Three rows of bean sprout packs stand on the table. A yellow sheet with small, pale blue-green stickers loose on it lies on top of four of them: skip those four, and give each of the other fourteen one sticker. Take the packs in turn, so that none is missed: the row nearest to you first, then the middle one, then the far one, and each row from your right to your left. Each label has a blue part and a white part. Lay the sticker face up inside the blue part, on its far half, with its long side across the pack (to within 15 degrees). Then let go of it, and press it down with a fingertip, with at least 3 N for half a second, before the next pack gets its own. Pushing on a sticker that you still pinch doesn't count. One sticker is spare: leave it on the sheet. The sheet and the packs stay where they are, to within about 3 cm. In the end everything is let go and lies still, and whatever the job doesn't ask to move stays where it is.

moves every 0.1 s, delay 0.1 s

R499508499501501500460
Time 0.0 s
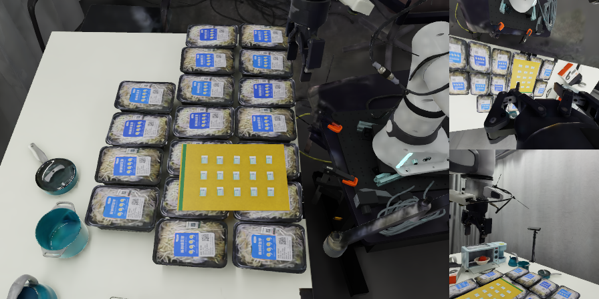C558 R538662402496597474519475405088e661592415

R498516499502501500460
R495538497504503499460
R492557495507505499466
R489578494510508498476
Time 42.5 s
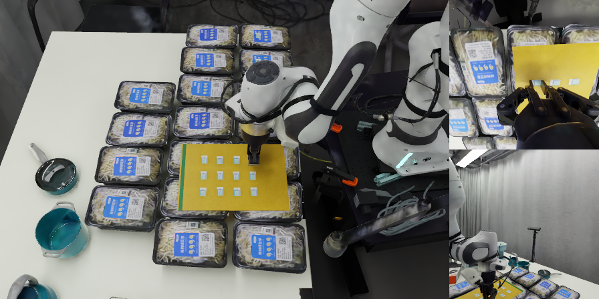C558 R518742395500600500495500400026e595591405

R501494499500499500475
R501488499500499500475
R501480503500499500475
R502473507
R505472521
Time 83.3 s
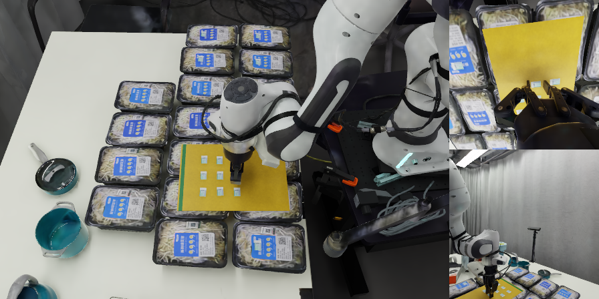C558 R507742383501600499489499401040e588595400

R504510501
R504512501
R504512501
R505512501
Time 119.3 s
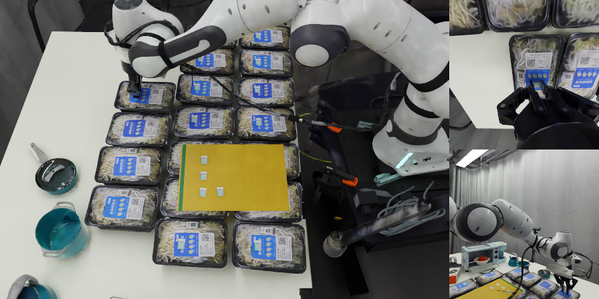C558 R430742457489599503493502400024e549644424

R496506497498498500490
R496506497
R497506497
R498504497498498500516
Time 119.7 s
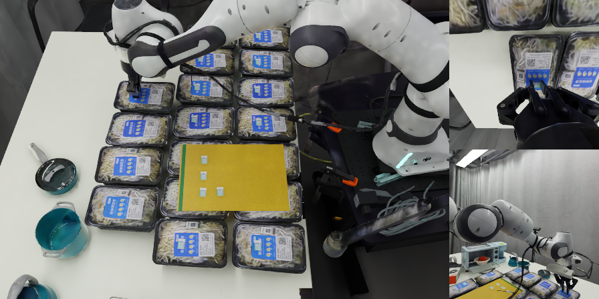C558 R430742457489599503494502400024e549644425

R499502498498499500516
R499496498498499500516
R499489497498499500510
R498484499
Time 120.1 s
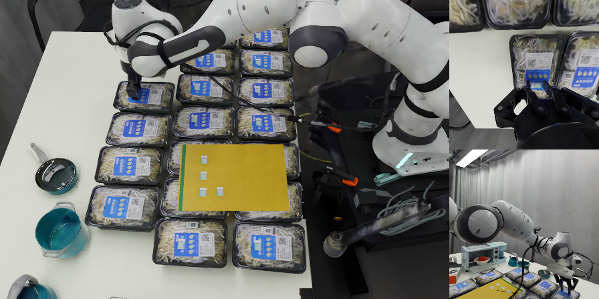C558 R430742457488599502494502400040e549645425

R498480501
R496482508
R494486513
R493494516
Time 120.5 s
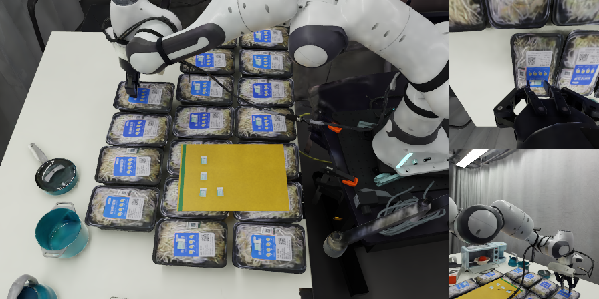C558 R429739458488599502494501400041e549646425

R491501516
R492506510
R493507505
R494504500
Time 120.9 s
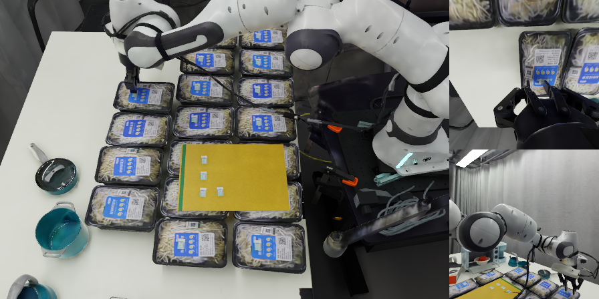C558 R428741463489599502494501400041e548650428

R495500498
R497503498
R498505498
R499509498
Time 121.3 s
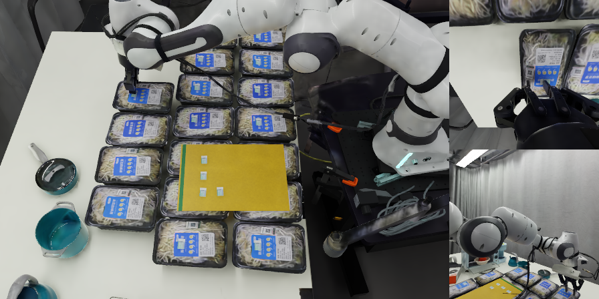C558 R427742463488599502494501400041e548653428

R499513498
R499513498
R499512498
R500512498
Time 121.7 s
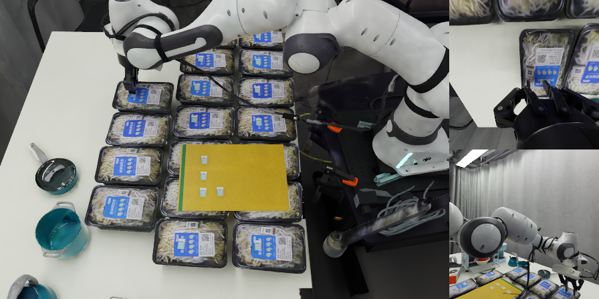C558 R427742463488599502494501400041e548653429

R500512498
R501512498
R501512498
R501512498
R501512498
R501498498
R501484498
R504477495
R507470491
R518468478
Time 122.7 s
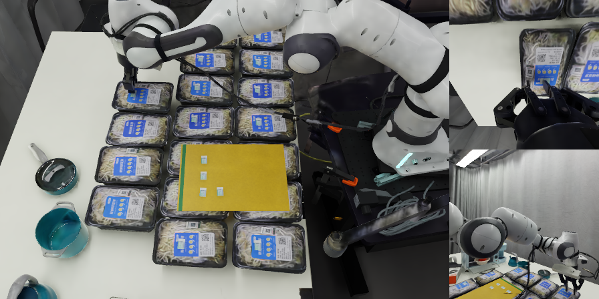C558 R426740463487599502494501400041e548652428

R529470466499500497500
R545476448499500496500
R559481435499501496500
R572485425500502496500
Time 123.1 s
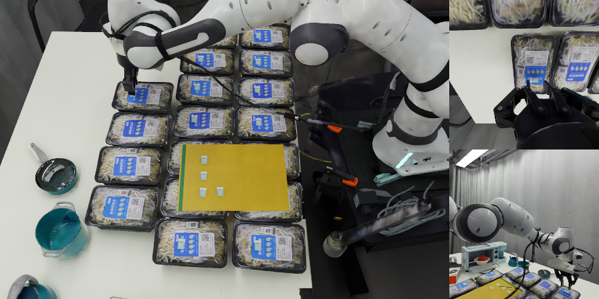C558 R429735455488599501495500400041e550641424

R585489420500503495500
R598495420500504493500
R606502424501504492500
R606502429502504492500
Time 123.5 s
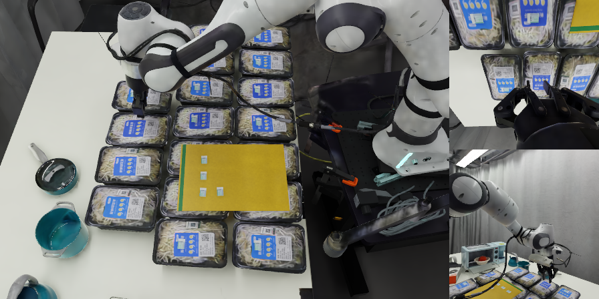C558 R442733429490599498495498400041e558622413

R599496432503504495500
R591489432503504496500
R587487432502504498500
R582489435502503498500
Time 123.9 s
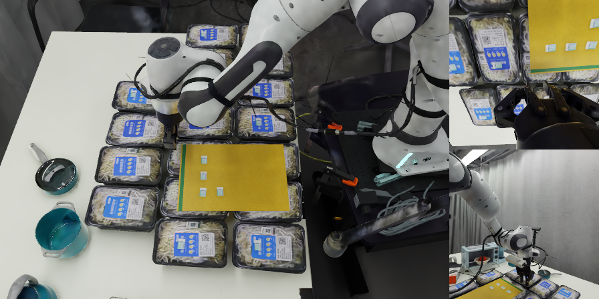C558 R465736404497600499492499400041e569609403

R578493438502503499500
R570498446502503499500
R562501452501503499500
R550504464
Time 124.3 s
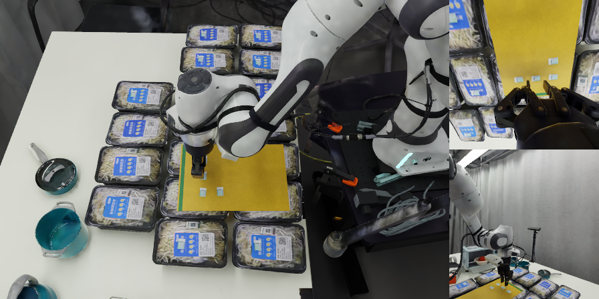C558 R485737382500600499491499400041e578601397

R540505474
R529504486
R521503494
R515501500
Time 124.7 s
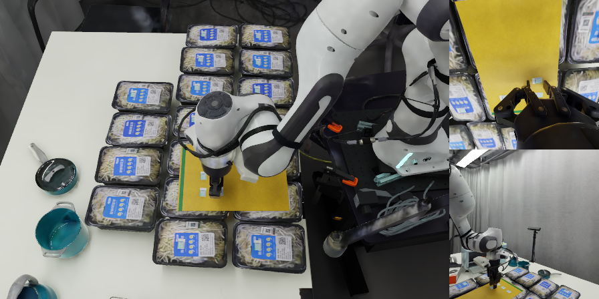C558 R495741371501600499490499401041e581600394

R510500503
R508499504
R507500504
R507502504
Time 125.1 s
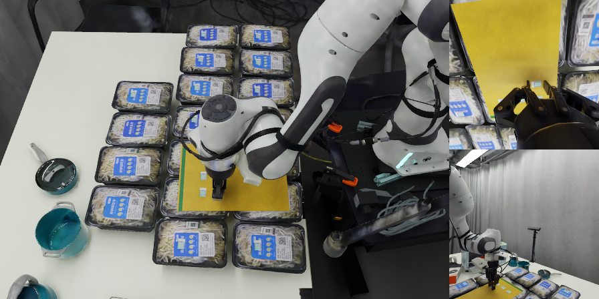C558 R496742371501600499489499401041e581600394

R507504504
R508506504
R508509504
R508509504
R508509504
R508509504
R508509504
R508509504
R508509504
R508509504
R508509504
R508502504
R508495504
R508495504502501500460
R508494504502501500460
R508494504502501500461
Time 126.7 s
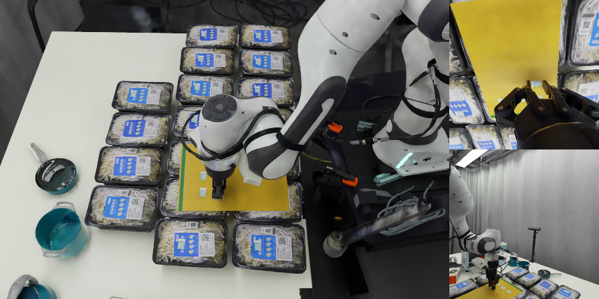C558 R496742371500600499489499401033e581600394

R509494504502501500472
R509489504502501500474
R509484504502501500474
R506476506502501500474
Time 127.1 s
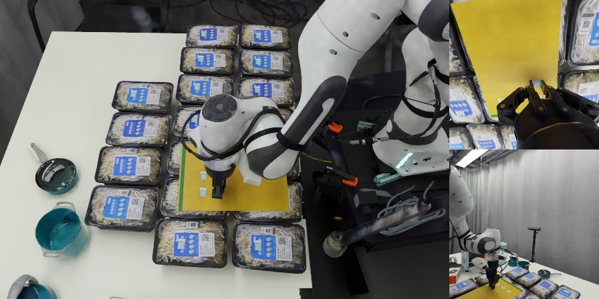C558 R495742371500600499489499401026e582600394

R503468508
R493468516
R483470525502500500490
R466478538
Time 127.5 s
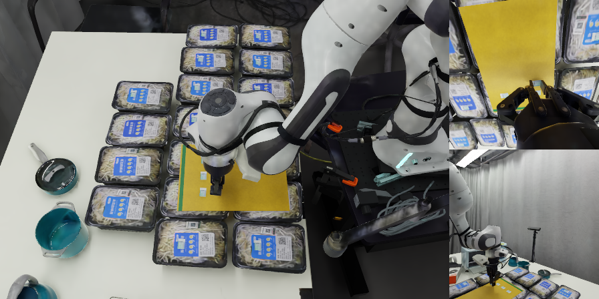C558 R494737371500600499489499401026e583598395

R454485547502498501490
R440491555502498501490
R432497558502497501490
R427500558501497500490
